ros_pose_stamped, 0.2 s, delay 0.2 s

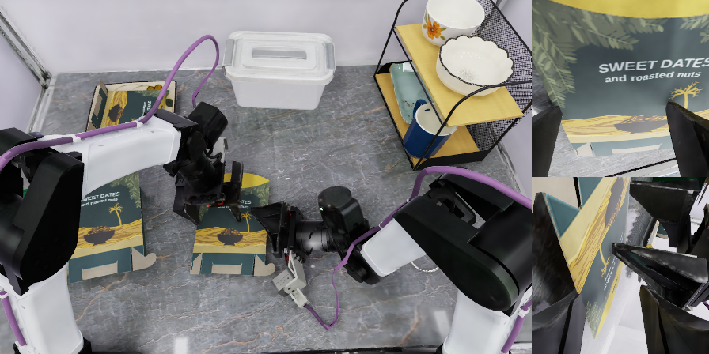R 275 8 38, 14 92 -38, 1 38 93, 44. L 290 99 23, -3 -20 -98, -2 -98 20, 84. Camera -2 -8 707, 49 1 -87, 0 -100 -1
right_pose: {position: {x: 0.2753, y: 0.0078, z: 0.0380}, orientation: {x: 0.041, y: 0.828, z: 0.556, w: 0.055}}
right_gripper: {position: 0.0443}
left_pose: {position: {x: 0.2904, y: 0.0988, z: 0.0230}, orientation: {x: 0.995, y: -0.010, z: -0.013, w: 0.102}}
left_gripper: {position: 0.0840}

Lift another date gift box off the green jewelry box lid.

right_pose: {position: {x: 0.2821, y: 0.0159, z: 0.0316}, orientation: {x: 0.051, y: 0.832, z: 0.549, w: 0.058}}
right_gripper: {position: 0.0451}
left_pose: {position: {x: 0.2938, y: 0.1069, z: 0.0201}, orientation: {x: 0.996, y: -0.015, z: -0.007, w: 0.092}}
left_gripper: {position: 0.0844}
